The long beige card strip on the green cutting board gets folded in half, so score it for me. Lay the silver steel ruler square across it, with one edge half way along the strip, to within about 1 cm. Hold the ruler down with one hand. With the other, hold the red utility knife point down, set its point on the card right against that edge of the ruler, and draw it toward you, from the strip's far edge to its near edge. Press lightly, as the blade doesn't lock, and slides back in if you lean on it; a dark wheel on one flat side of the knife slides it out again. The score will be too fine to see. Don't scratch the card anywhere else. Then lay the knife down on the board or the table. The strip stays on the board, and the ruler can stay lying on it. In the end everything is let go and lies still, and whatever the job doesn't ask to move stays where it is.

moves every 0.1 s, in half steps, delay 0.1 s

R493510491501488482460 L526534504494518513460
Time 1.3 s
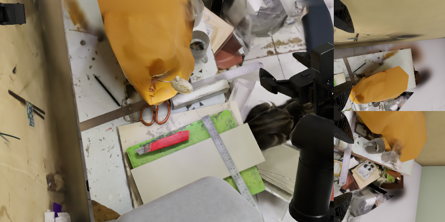C573 R567722356466560573590499543093e575714239 L429623330497584554600503502093e426570223

R489520482501474466460 L549568508490538527460
R484528473501466458460 L576592504485552530462
R482530471501462456470e587474473 L581594499483556532479
R479532466499458455486e591468478 L584598491481560531493
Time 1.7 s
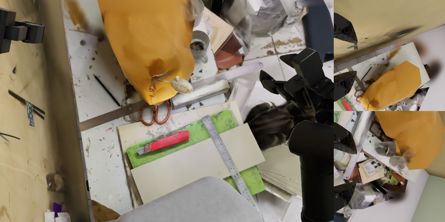C573 R565725353468566568578478558053e585712236 L437636331493587549594522475054e425572228

R481534465499456453494 L583602487481564531500
R478536462499454453500 L584604479479570531500
R478536460499452455500 L585606473479574533500
R478536458497448455500 L584608467479578531500
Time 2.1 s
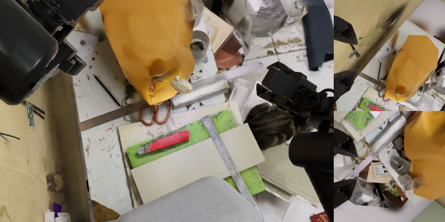C573 R561731346472576559544456578043e601704233 L451656330492591541565536433050e424576239

R481536456497446455500 L583612461477582529500e497534560
R481536456497444457500 L576612455477586529500e497534554
R483538455494444459500 L575614451476588526500
R485538453494442461500 L567614448478590525500
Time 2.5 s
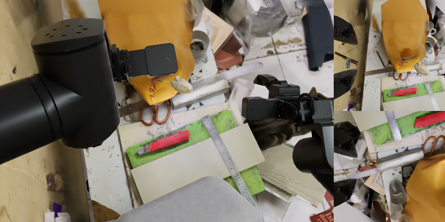C573 R556738338476585547495451587043e615694236 L467677324493595532505532406050e424582250

R483534455496440461500 L559614449478592521500
R483534455496438463500 L549614449481594519500
R483532453493438467500 L544614452483594518500
R487530455493438468500 L540614454483594516500
